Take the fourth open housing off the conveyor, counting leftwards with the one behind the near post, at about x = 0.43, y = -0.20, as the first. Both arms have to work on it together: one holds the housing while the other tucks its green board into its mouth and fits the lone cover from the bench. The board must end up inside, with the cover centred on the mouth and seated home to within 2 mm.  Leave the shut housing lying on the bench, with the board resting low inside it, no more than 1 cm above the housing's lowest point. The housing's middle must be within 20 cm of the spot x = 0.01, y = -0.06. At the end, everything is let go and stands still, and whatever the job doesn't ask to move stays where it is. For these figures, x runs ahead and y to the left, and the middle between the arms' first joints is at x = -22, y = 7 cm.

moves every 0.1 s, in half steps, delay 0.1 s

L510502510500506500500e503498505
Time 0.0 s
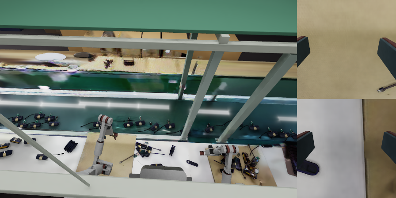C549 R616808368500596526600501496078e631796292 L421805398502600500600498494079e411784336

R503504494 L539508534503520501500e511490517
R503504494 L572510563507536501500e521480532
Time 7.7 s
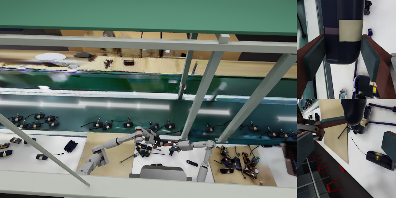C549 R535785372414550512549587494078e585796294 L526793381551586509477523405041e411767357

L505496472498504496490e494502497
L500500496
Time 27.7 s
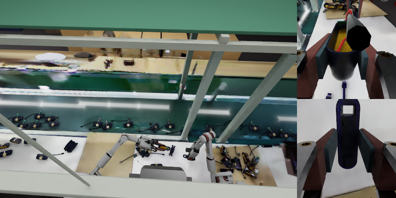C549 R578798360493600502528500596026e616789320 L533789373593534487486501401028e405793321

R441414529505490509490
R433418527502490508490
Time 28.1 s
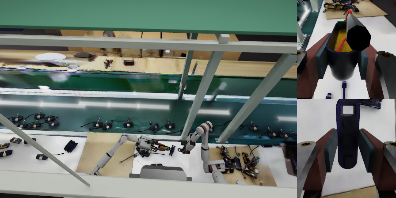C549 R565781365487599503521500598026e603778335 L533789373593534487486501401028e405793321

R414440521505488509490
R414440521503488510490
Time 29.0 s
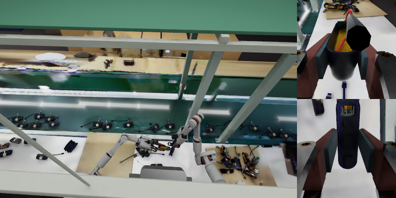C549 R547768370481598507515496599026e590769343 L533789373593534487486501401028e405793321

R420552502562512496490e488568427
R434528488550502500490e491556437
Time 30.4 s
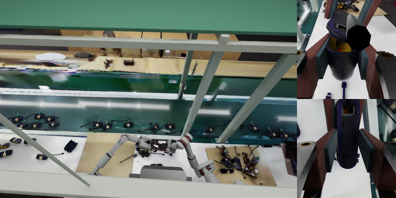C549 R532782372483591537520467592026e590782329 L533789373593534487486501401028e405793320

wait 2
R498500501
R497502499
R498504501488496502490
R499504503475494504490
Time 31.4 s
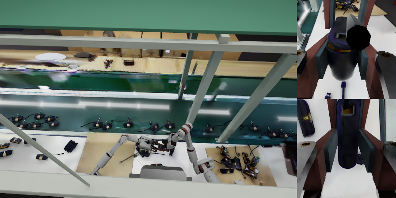C549 R532783372478597514516489598026e588778333 L533789373593534487486501401028e405793320

R498504501486496503490
R499502503488498502490
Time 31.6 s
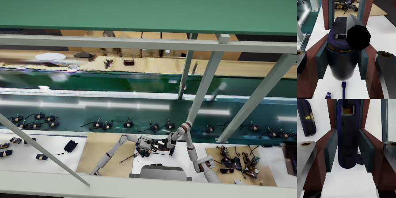C549 R532784372478597509515494599026e589777334 L532789373593534487486501401028e405793320

R499504503494500501490
R498504501
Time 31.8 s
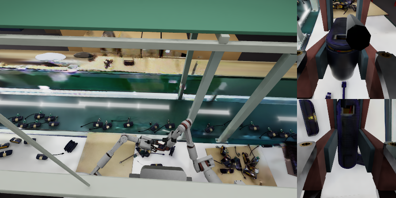C549 R532784372477597505514498599026e589777335 L532789373593534487486501401028e405793320

R499504498e513498507
R497504499e515498508
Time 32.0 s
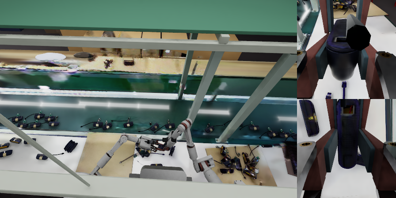C549 R532784372477597505515498599026e589777335 L532789373593534487486501401028e405793320

R501504502
R500506500
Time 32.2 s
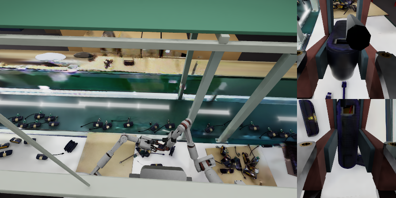C549 R532785372477597505514498599026e590777336 L532789373593534487486501401028e405793320

R498506501
R498504501
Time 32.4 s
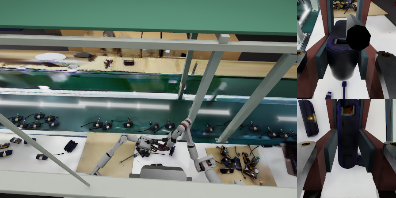C549 R532785372477597505514498599026e591777336 L532790373593535487486501401028e405793320

R497504499
hold
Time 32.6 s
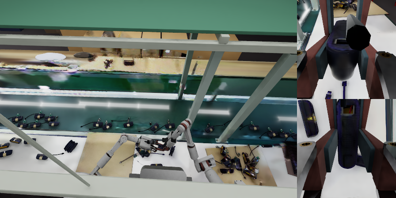C549 R532785372476597505514498599026e591777335 L532790373593535487486501401028e405793320

Re508496507
Re508496507
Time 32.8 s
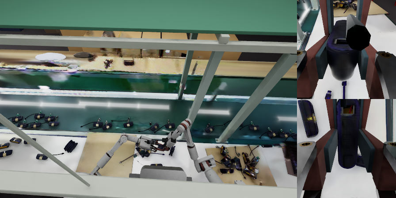C549 R532785372476597505515498599026e591777335 L532790373593535487486501401028e405793320

hold
hold
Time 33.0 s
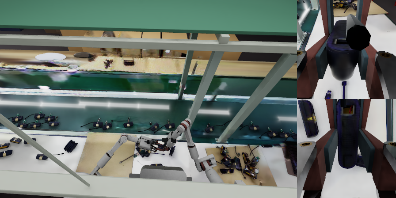C549 R532785372476597505515498599026e592777336 L532790373593535487486501401028e405793320

hold
R500496500
R503490501
R503492501500500500514
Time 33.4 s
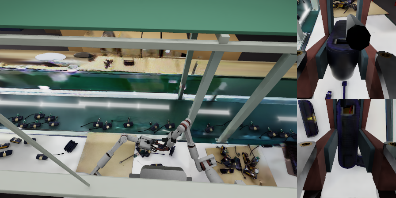C549 R532785372476597505514498599026e592777336 L532790373593535488486501401028e405793320

R500496500500500500513
R502484499500500500511
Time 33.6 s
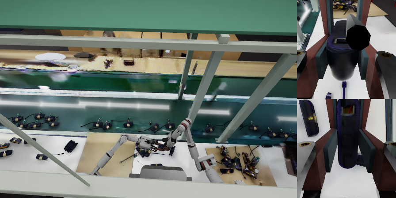C549 R532784372476597505514498599031e592776337 L532789373593534487486501401028e405793320

R504470500
R530442500
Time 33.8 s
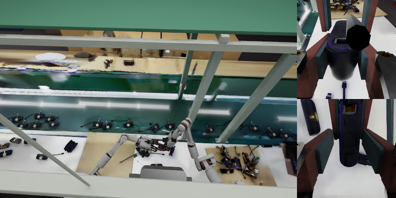C549 R533783372477597504514499599037e591775338 L532789373593534487486501401028e405793320

R555420498
R562414501e517452548
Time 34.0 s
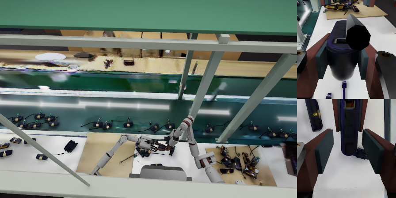C549 R537776371477597504514499599037e591772341 L532789373593534487486501401028e405793320

R563414503
R534450504
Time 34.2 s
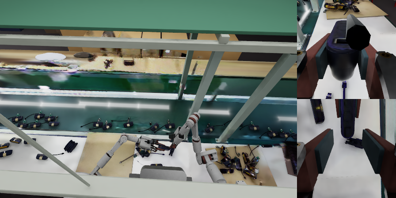C549 R544767371477597504514499599037e593767346 L532789373593534487486501401028e405793320

R505486504
hold
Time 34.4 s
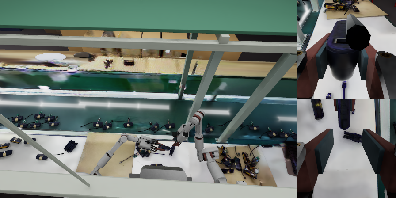C549 R547762372477597505514498599037e594764348 L532789373593534487486501401028e405793320

hold
L517516486496504500490e512502498
L558556448480510506490e541508496
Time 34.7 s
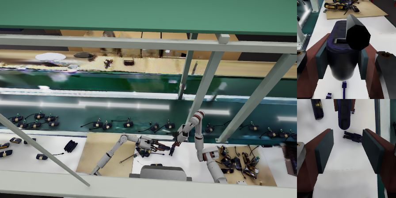C549 R547762372477597505514498599037e594764348 L533789373593534487486501401028e406793320

L599590401467518511490e573512493
L616598370463524511490e589512489
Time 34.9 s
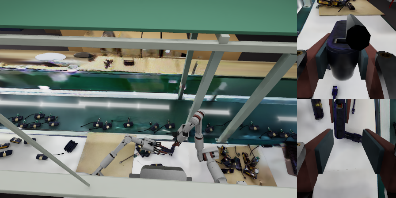C549 R547762372477597505514498599037e594764348 L541797366591535480482491402028e411794320

L605582369468522513490e583506490
L567548409480516509490e555502493
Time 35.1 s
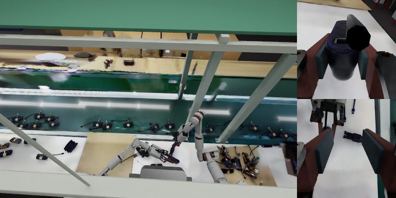C549 R547762372477597505514498599037e594764348 L553808352587536467474477406028e420795319

L526514463492506502490e523500497
L504502495
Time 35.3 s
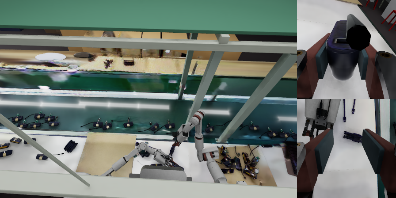C549 R547762372477597505514498599037e594764348 L559812343584536460470470409028e425795318

hold
hold
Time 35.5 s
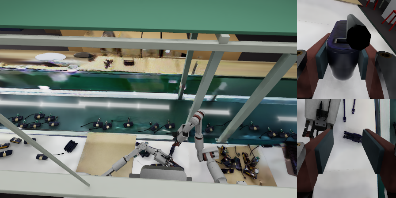C549 R547762372477597505514498599037e594764348 L559812343584536460470470409028e425795318

hold
L502506499
L500514500
L500514500
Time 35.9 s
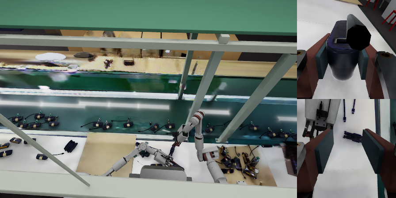C549 R547762372477597505514498599037e594764348 L559813343584536460470471409028e425795318

L500512500
L500508500
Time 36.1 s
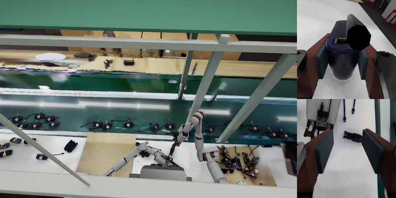C549 R547762372477597505514498599037e594764348 L559815343584536460470470409028e425795318

L500506500
L500504500500500500538
